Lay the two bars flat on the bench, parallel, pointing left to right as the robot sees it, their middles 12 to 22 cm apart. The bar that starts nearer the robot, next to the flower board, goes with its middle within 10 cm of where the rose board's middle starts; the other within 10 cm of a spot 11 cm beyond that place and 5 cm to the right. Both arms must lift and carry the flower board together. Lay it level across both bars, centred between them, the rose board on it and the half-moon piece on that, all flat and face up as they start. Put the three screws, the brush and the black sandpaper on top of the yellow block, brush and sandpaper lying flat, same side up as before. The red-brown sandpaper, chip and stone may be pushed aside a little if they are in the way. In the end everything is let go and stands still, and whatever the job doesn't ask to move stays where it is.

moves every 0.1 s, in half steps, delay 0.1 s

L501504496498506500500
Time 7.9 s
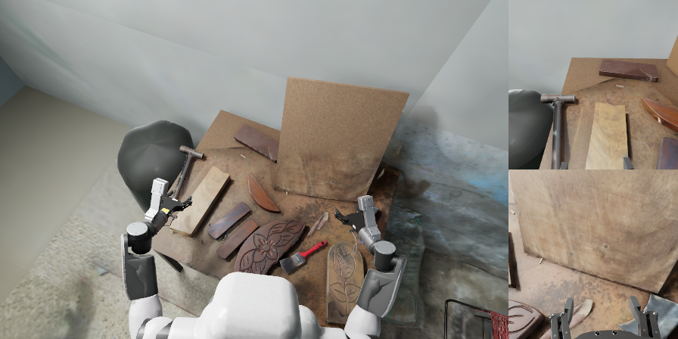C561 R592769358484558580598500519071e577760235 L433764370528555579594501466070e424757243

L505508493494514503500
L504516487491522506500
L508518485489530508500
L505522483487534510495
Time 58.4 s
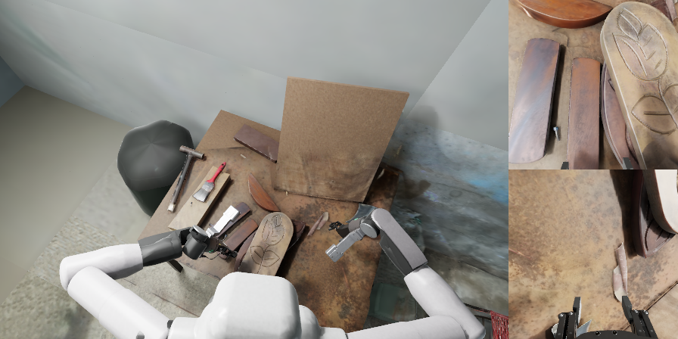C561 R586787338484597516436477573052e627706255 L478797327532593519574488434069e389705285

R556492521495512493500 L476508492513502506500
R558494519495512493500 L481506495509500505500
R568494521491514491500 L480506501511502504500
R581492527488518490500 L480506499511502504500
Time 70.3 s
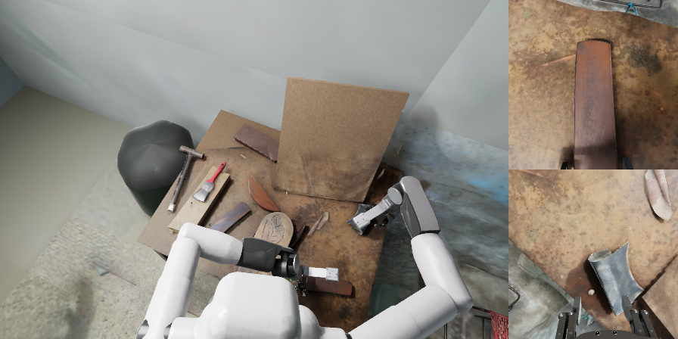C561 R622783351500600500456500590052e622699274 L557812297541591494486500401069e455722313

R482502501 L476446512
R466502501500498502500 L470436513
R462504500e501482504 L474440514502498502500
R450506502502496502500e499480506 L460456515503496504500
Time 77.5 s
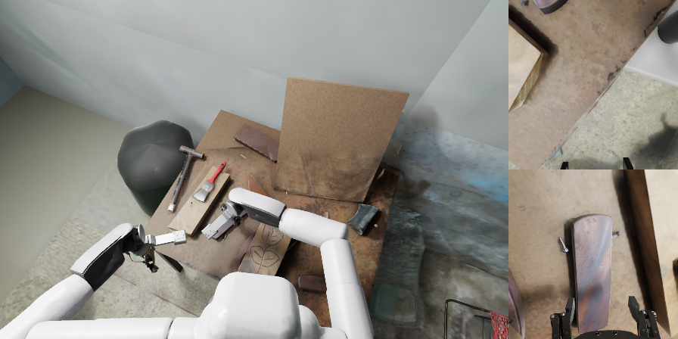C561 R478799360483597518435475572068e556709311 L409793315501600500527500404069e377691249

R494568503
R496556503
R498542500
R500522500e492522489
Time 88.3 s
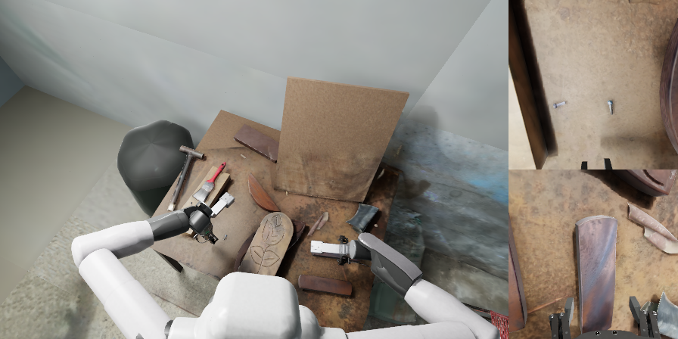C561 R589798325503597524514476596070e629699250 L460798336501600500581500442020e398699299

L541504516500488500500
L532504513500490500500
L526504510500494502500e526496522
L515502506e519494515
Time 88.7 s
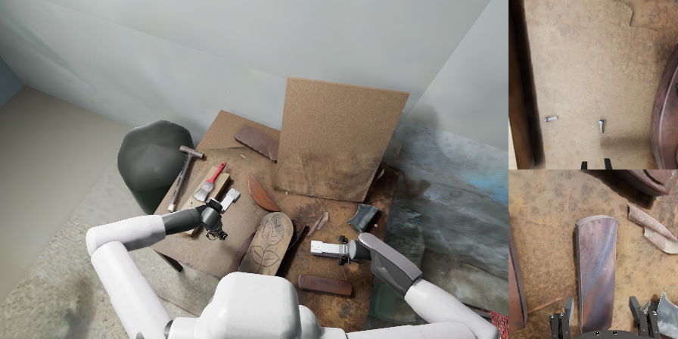C561 R589798325503597524514476596070e629699250 L468799339500600500586500449020e404699304

L511502506500496500500
L511502506
L513502504500496500500
L515502504
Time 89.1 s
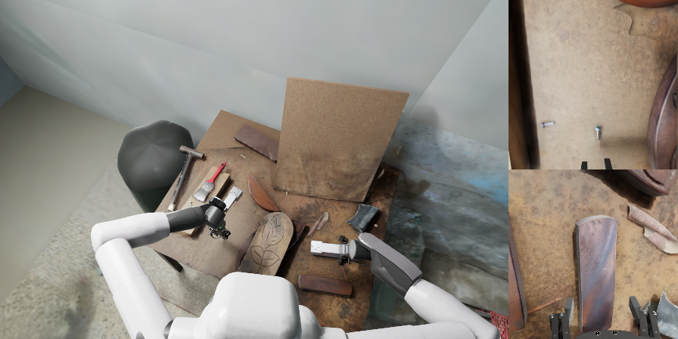C561 R589798325503597524514476596070e629699250 L470799340500600501588500452020e407699307

L515502504500496500500
L515502504
L511502502500498500500
L506502499
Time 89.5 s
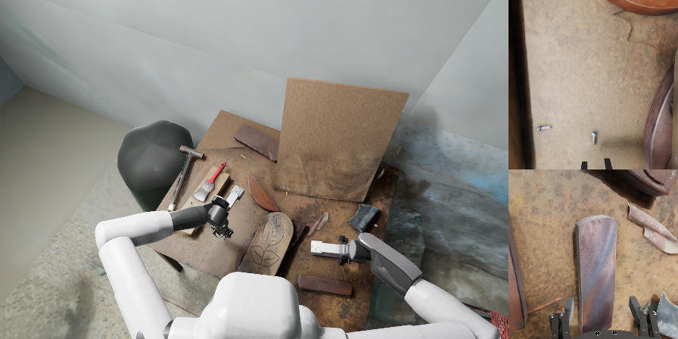C561 R589798325503597524514476596070e629699250 L473800341500600501589500454020e409699308

hold
hold
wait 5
L502520500
L502540498
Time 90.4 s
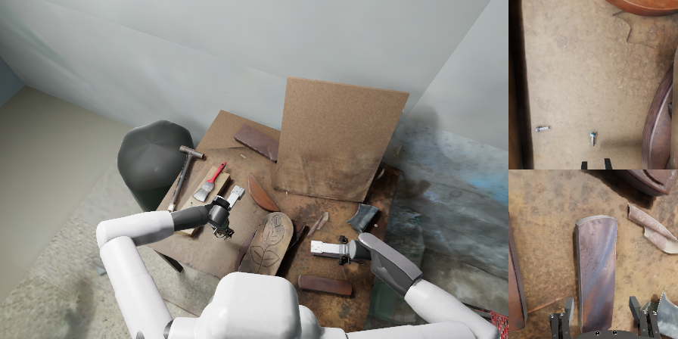C561 R589798325503597524514476596070e629699250 L473800341500600501589500454020e410700308

L499558496498498500500
L497566496
L495556497e509544494
L495542495e505538491
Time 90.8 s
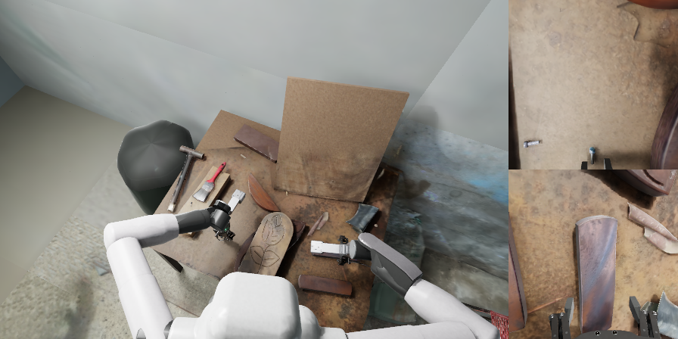C561 R589798325503597524514476596070e629699250 L474811342500600501589500455020e412705309

L499524496498500500490
L500512498500500500490
L500506498500500500483
L499504496498500500488
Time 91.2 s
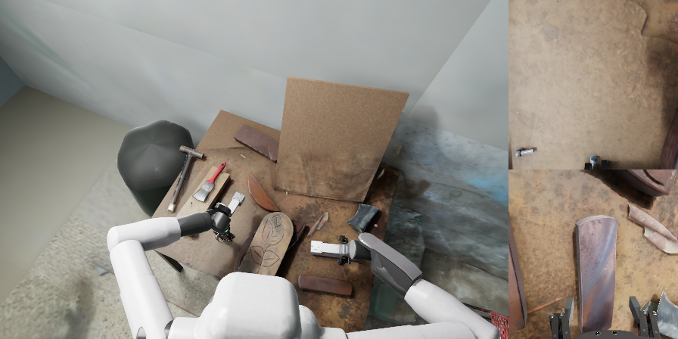C561 R589798325503597524514476596070e629699250 L474815341500600501589500455008e413710308

hold
hold
hold
L500486498
L500470498
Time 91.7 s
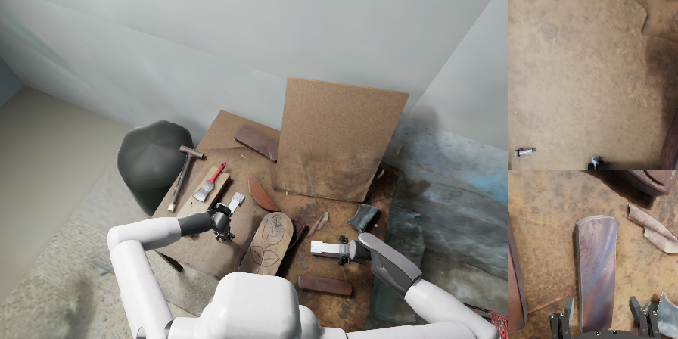C561 R589798325503597524514476596070e629699250 L474815341500600500589500455004e413709308

L498450502
L496440503e476484490
L498448502e478490489
L500460500
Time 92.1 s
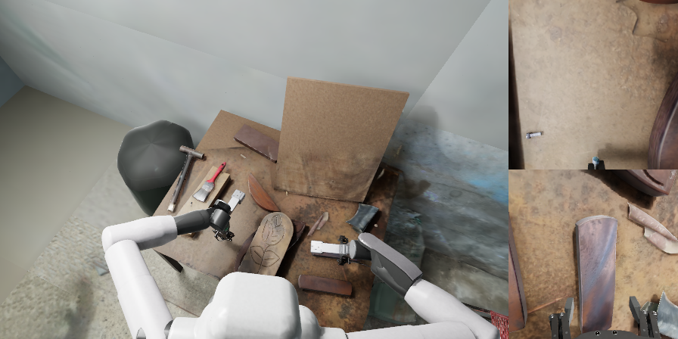C561 R589798325503597524514476596070e629699250 L473806340499600500589500455004e410706307

L500478500
L499490506
L499496504
L498496502
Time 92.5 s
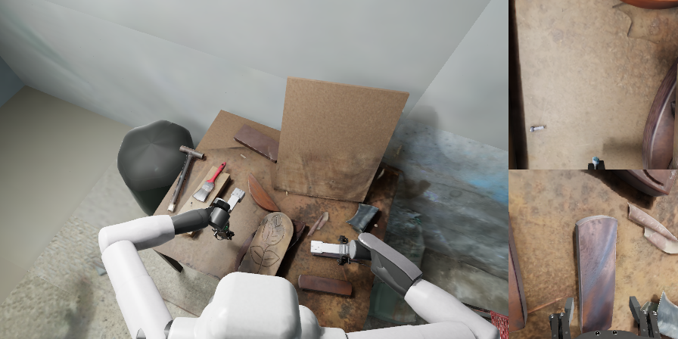C561 R589798325503597524514476596070e629699250 L473803340500600500589500455004e409705306

L499496504
L499496504
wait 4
L488496514
L474490528
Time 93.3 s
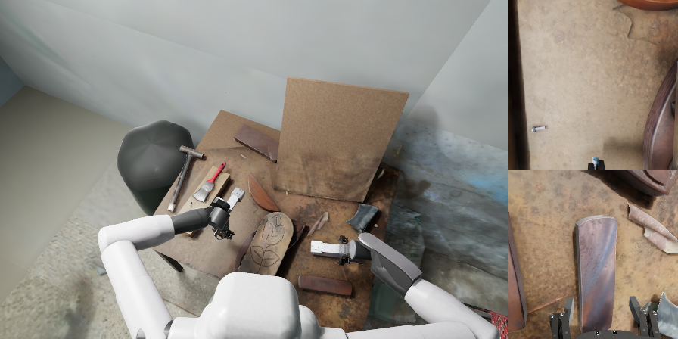C561 R589798325503597524514476596070e629699250 L473802340500600500589500454004e408705306

L461486547
L456482554
L458482551502500500496
L458482551
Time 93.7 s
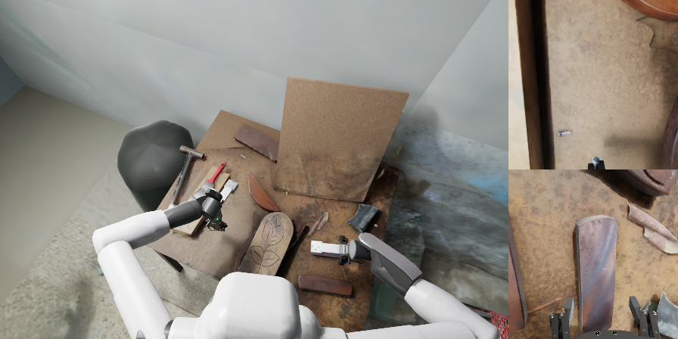C561 R589798325503597524514476596070e629699250 L465799349500600500589500454004e407703305

L454484554
L452482556e501476506
L471488535e506472509
L467488536500502502496
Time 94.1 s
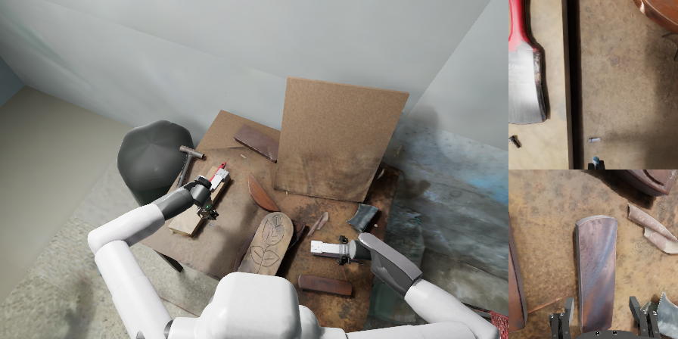C561 R589798325503597524514476596070e629699250 L457796359501600500589499454004e406700305

L463486544
L454482556
L475488534e510474511
L471496535e514476514
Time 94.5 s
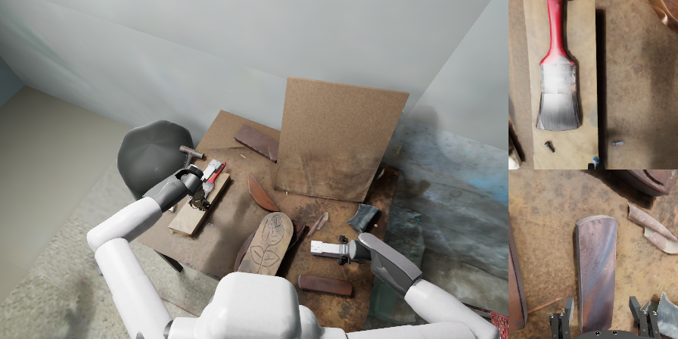C561 R589798325503597524514476596070e629699250 L450793367501600500588499453004e407698307

L464500542500504502496
L459500545
L481518523
L493530507e518490513
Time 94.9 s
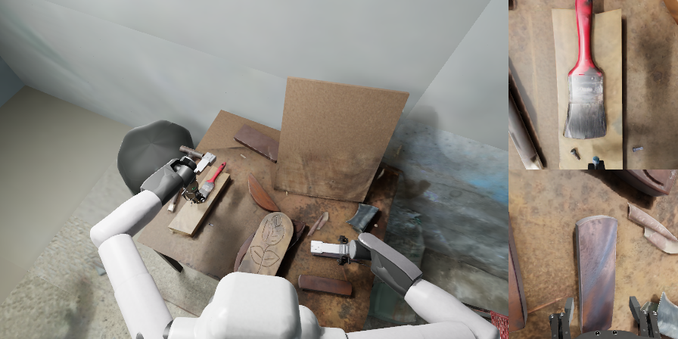C561 R589798325503597524514476596070e629699250 L443793375500600500588500452004e410695309

L501536496e518488513
L496526501
L498520502
L502516500
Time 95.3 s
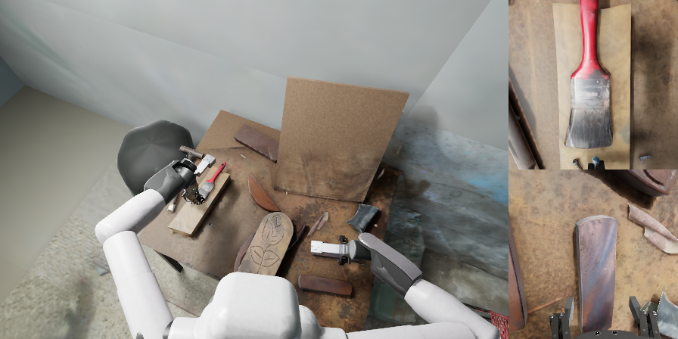C561 R589798325503597524514476596070e629699250 L443798375500600500588500452004e413694311

L502514498e511486508
L502516498e516484510
L496514501
L498514500
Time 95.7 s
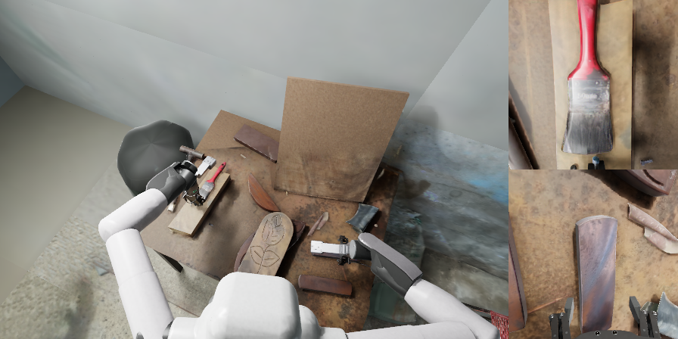C561 R589798325503597524514476596070e629699250 L443801375500600500588500452004e416693312

L502512500
L502508498
L502506500e507490505
L502504500500500500514e507490503
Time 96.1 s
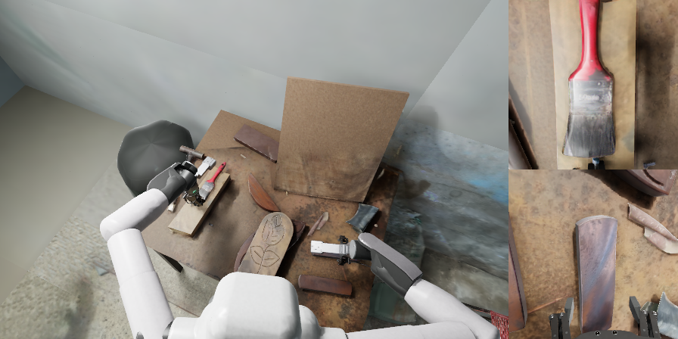C561 R589798325503597524514476596070e629699250 L443803375500600500588500452004e416694313

L500500500502500502511
L500500500502500500508
hold
hold
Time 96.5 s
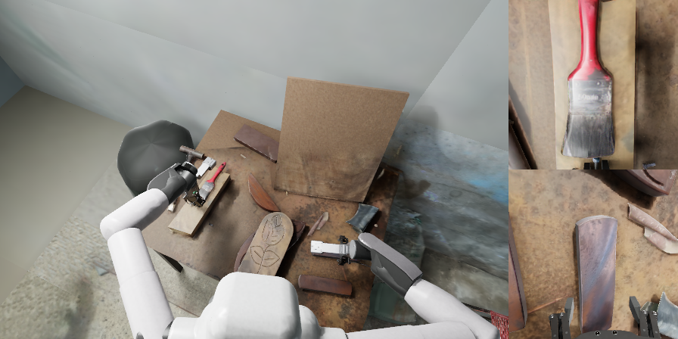C561 R589798325503597524514476596070e629699250 L443803375500600500588500452014e417693313

hold
hold
hold
hold
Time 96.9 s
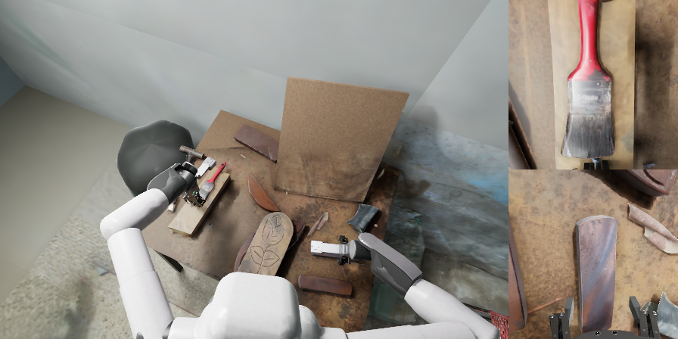C561 R589798325503597524514476596070e629699250 L443803375500600501588500452014e416692313

hold
L500482500
L500462500
L500434502500506500500
L502416502500512500500
L506444499502524500500
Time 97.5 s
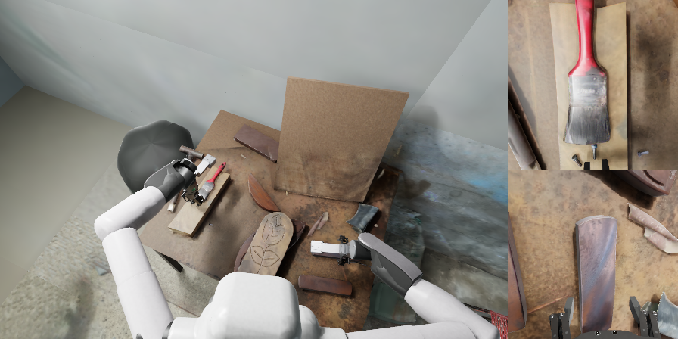C561 R589798325503597524514476596070e629699250 L443794374500600500586500449014e415688312

L508480497502534500500
L508502487498538500500e506478501
L508502489500538500500
L509502491500538500500
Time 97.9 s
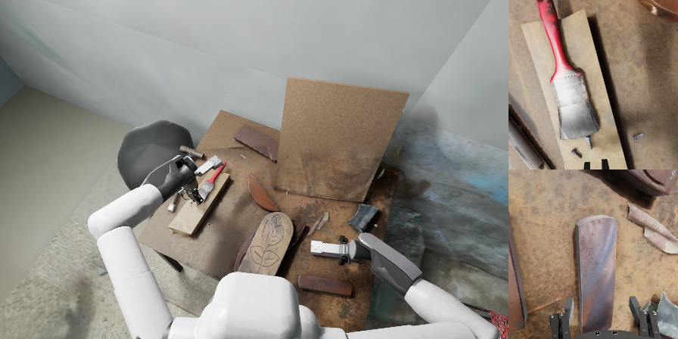C561 R589798325503597524514476596070e629699250 L444791373500600501571500430014e414682311

L509504491498538500500
L509504491500538502500e493504497
L508504489500538502500e485512492
L516506485497536496500
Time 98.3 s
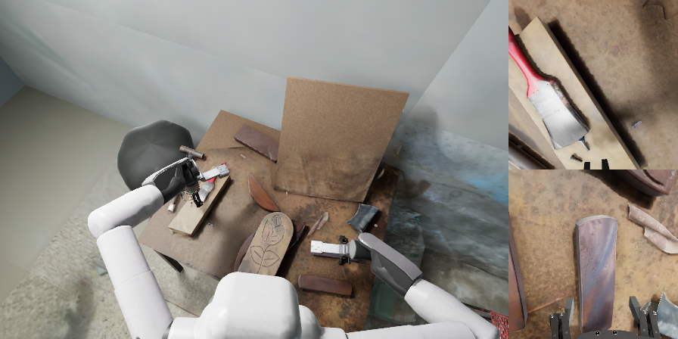C561 R589798325503597524514476596070e629699250 L445791372499600501548501413014e414680311

L514506486500536498500
L508504489500538500500
L512504486498538500500e487514494
L510504488500538500500e483520493
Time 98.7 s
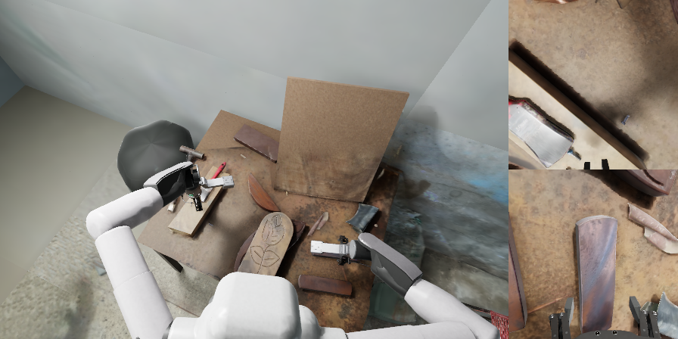C561 R589798325503597524514476596070e629699250 L447793369500600501522501402014e413681311

L520510483499536496500
L515508481500536500505
L513508482498538500505
L515508481498538500500e489516496
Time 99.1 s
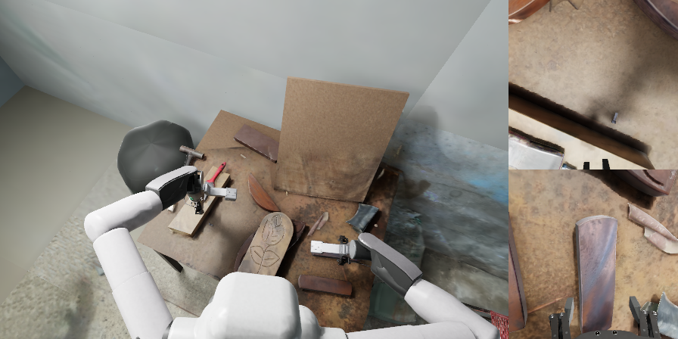C561 R589798325503597524514476596070e629699250 L450795366501600500494500400016e411683310

L515510481500538502500e485522492
L524514474500532498500
L521512476500526498500
L513508482500520498500
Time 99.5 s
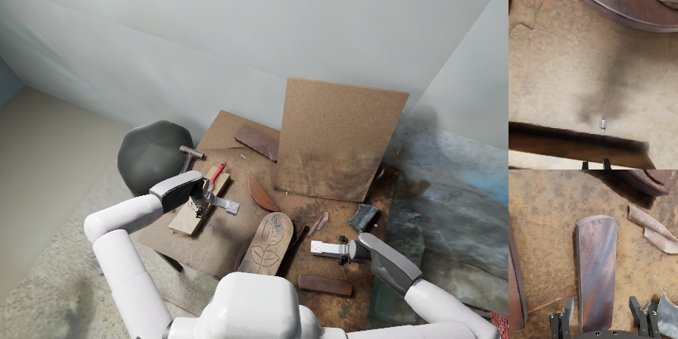C561 R589798325503597524514476596070e629699250 L453797362500600500469500405018e410685309

L506506489500512500500
L507504493500506500500e493516497
L507504495500506500500e491518495
L511506490500504500500
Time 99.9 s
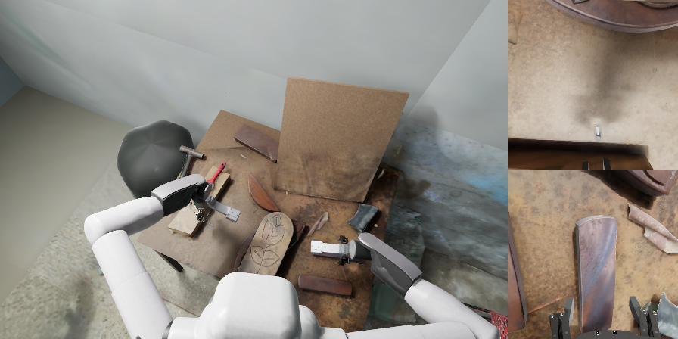C561 R589798325503597524514476596070e629699250 L455799359500600500460500408018e410686309

L511504490500506500500
L509504491
L507504493500504500500
L504502497
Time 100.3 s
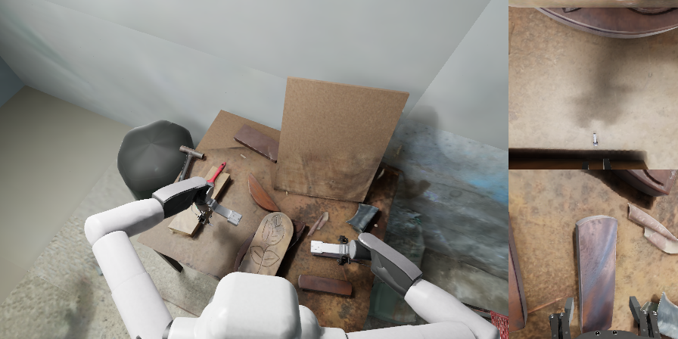C561 R589798325503597524514476596070e629699250 L457800357501600500457500410018e409687309

hold
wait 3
L500508500504496499500
L500516500508492497500
L500532498509488494500
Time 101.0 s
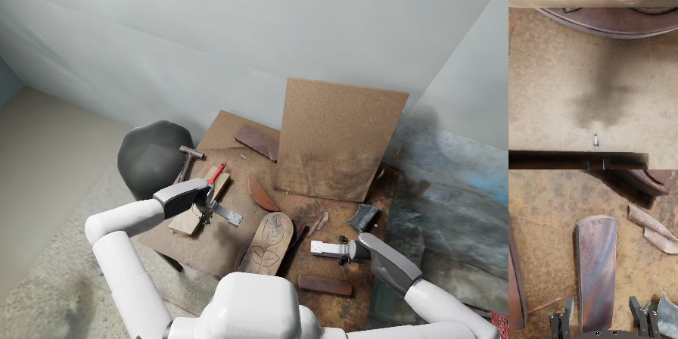C561 R589798325503597524514476596070e629699250 L457801357501600502458502409018e409688309

L500542498511484494500
L501550494506490497500
L501552496
L502540502
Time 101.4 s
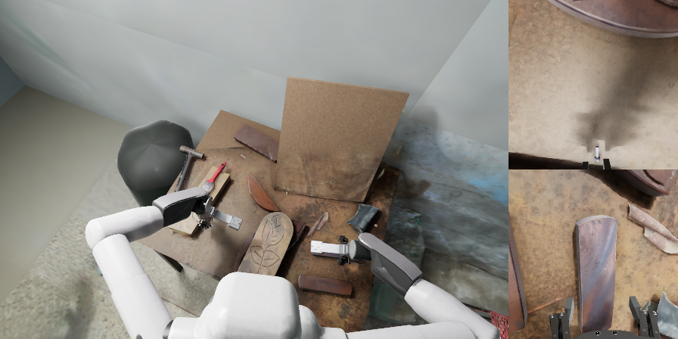C561 R589798325503597524514476596070e629699250 L457809357503600508465509407018e408693308

L502530502e504528499
L502518502500500500492e500522498
L502512498500498500492
L498506498500498500484
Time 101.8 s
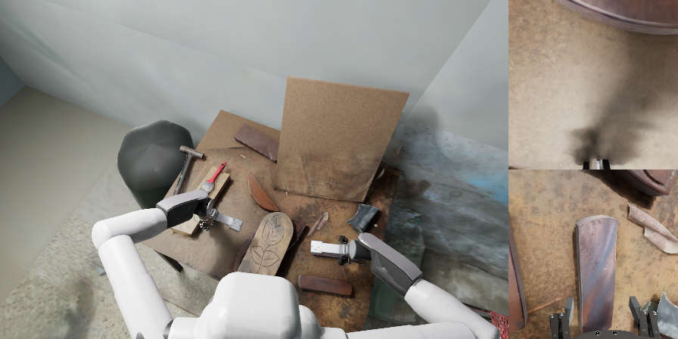C561 R589798325503597524514476596070e629699250 L458814358503600508465509407014e409698308

L498504498500500500488
L498502500500500500494
L498502500500500500494
L498502500500500500494
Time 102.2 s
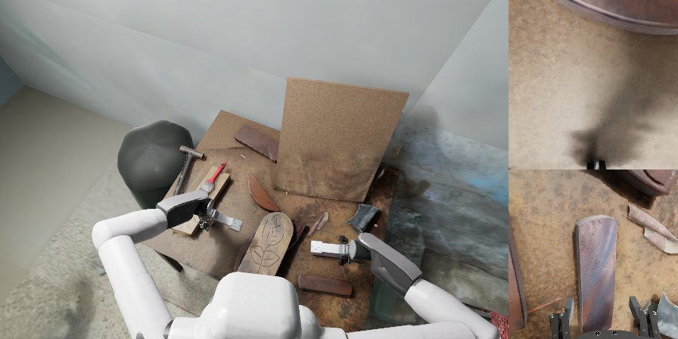C561 R589798325503597524514476596070e629699250 L458815358504600508465509407007e409698308

L498486498
L498470498
L498450500
L500440500
L500446500
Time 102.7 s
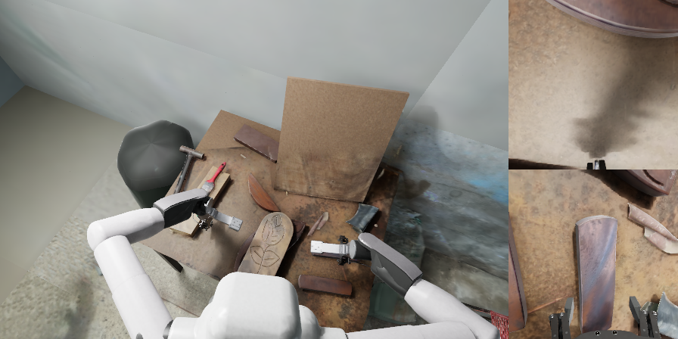C561 R589798325503597524514476596070e629699250 L457809356503600507465508407007e407695307

L500456502
L500476502
L501490504
L500496502
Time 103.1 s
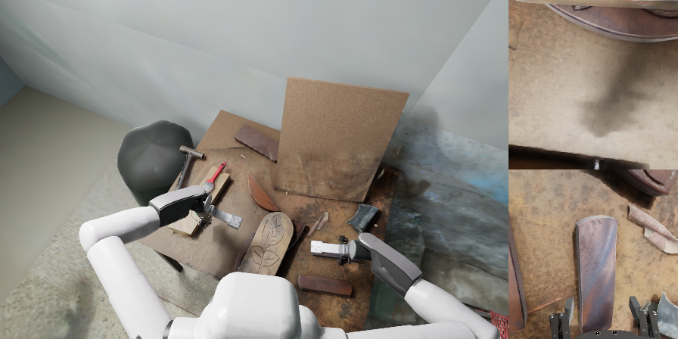C561 R589798325503597524514476596070e629699250 L457802356503600508465509407007e405691305

L500496502
L500496502
L500496502
L500496502
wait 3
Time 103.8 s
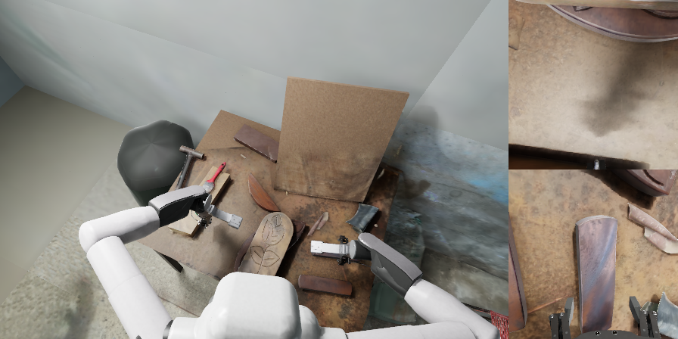C561 R589798325503597524514476596070e629699250 L457802356503600508465509407007e405690305

hold
L491490509500502500494
L481480521500506500494
L462464541502512500494
L449454551500516500494
L448468553500514502494
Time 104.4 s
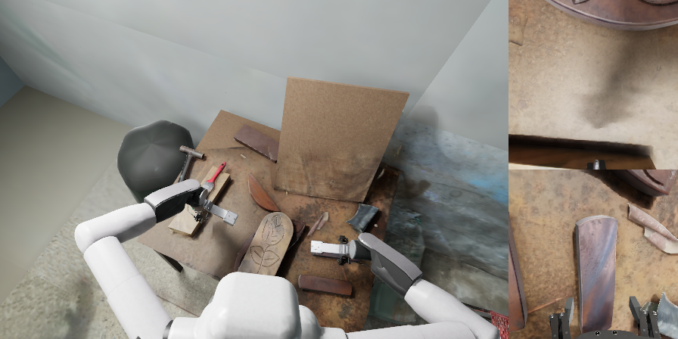C561 R589798325503597524514476596070e629699250 L453797361505600507458508410007e404688305

L457488547502510502494
L476500524500506500494
L489516508
L498530498
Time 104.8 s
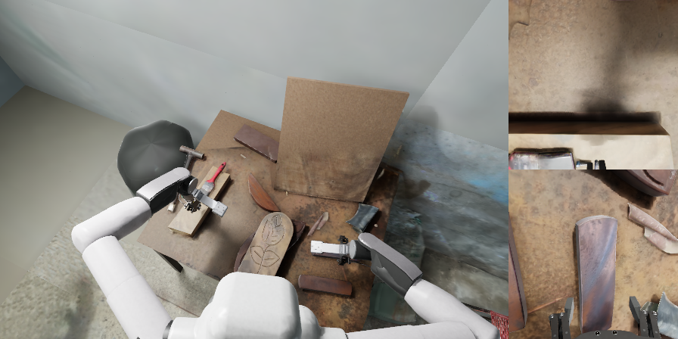C561 R589798325503597524514476596070e629699250 L446794369505600508453509412007e404687305

L500532498
L502526498
L502522498
L500516498e500516500
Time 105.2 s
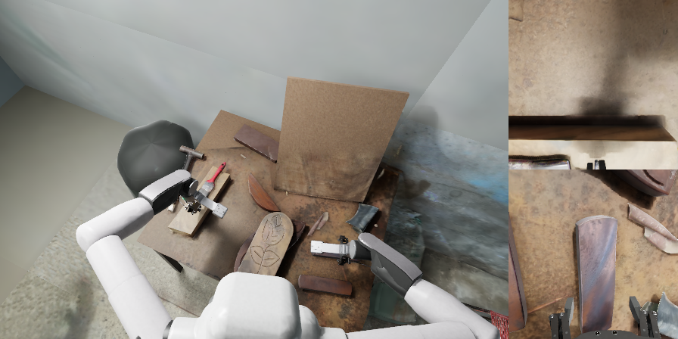C561 R589798325503597524514476596070e629699250 L446799369505600508453509412007e405689306

L500514498e498514498
L502514498
L500516498
L502516500
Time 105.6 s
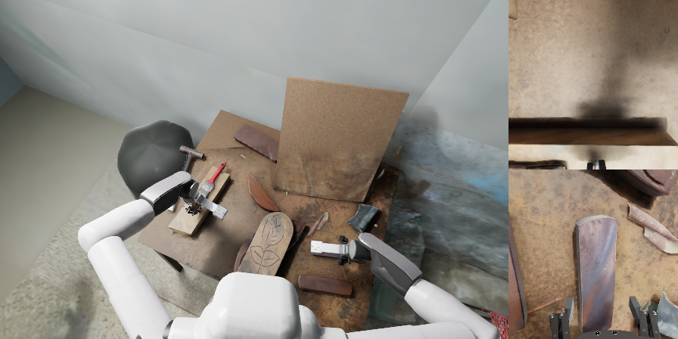C561 R589798325503597524514476596070e629699250 L446801369505600507453509412007e405691306

L502510500
L502506500
L502502500500502500514
L502502500500502500509
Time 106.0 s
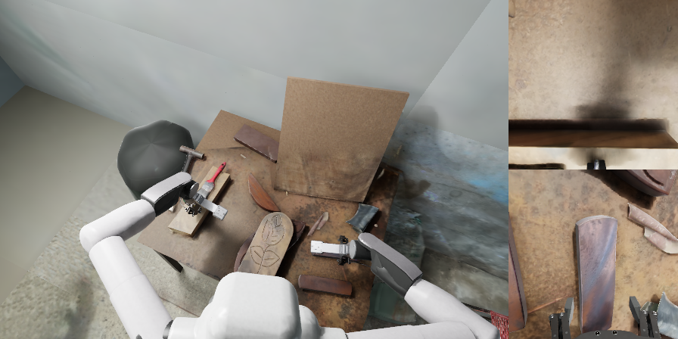C561 R589798325503597524514476596070e629699250 L446802369505600507453509412007e405692306

L502502500500500500506
hold
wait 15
R502500502500506502500 L499484496
R505500503501514506500 L499464496
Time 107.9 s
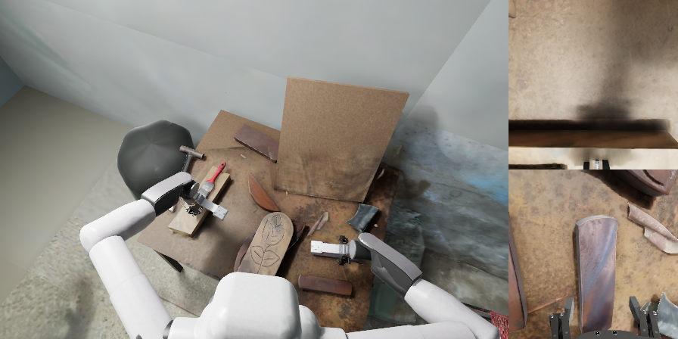C561 R589798325503597524514476596070e629699250 L446802368505600507452509413015e405691306

R511502508501522508500 L493438495500498500500
R516502510502526510500 L489426492502494500500
R513502508501520508500 L491436493502494500500
R513502506503520508496 L478468475500486500500
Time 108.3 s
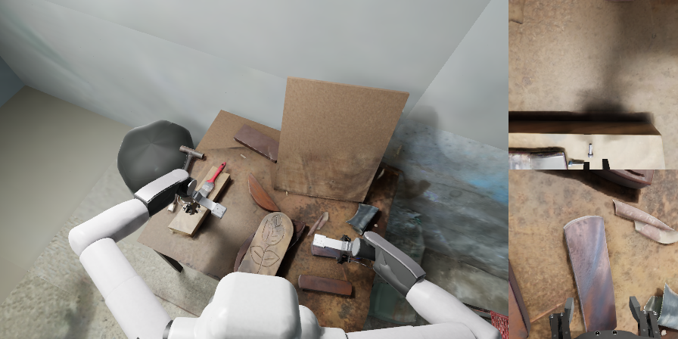C561 R591798326500597525530476593070e630698249 L444792366504600507454508411015e401687302

R511502506504522510500 L464490455500478500500
R515502506503524508500 L456500440498476500500
R513502504503514504500 L474498462498486500500
R511502502503514506494 L474498464498484500500e470510462
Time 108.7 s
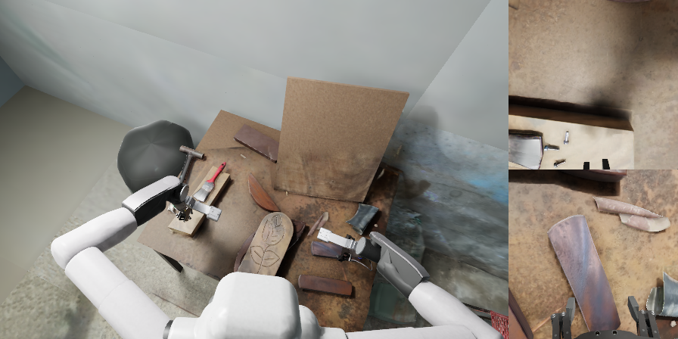C561 R592799327498596527544476586067e630698248 L438790357502600506467507406015e394685295

R509502507503520508494 L466500453498478500500e461512449
R513502508503524508500 L458504438498476498500
R509502505503514506500 L474500462500486498500
R511502502503514506494 L474500464500484500500
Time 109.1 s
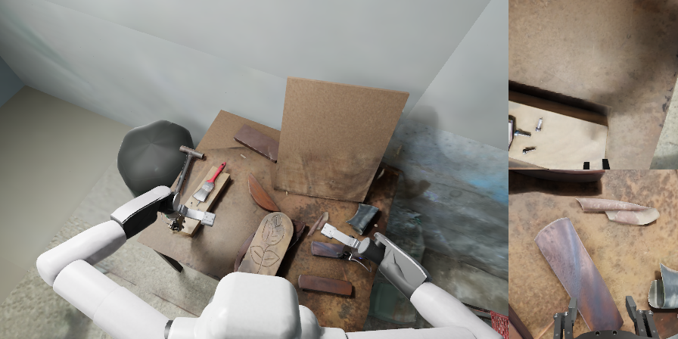C561 R594799329496595530557477579061e630697247 L432791348501600505480505402015e387687286

R511502504505520507494 L464498455498478500500
R515502508505524507500 L458502440496476501500
R509502503503514504500 L474500464498484500500
R509500505505514503494 L474500464500484498500
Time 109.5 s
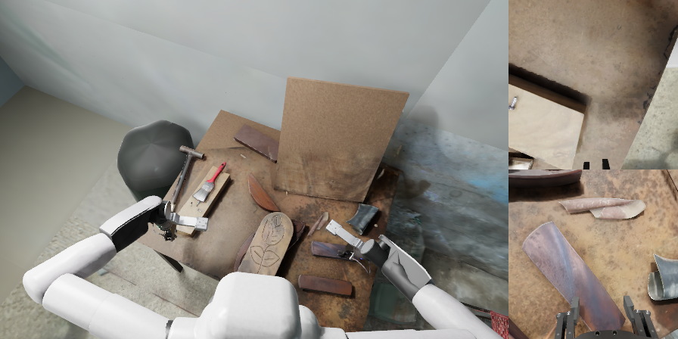C561 R596799330496594533568478570056e630697245 L425792338500600503494503400015e383688277

R509500507507520507494 L464500453500478500500
R511502506507522507500 L456502440498474500500
R507502503503514504500 L476500465500486498500
R507502503505514505495 L474500466500486498500
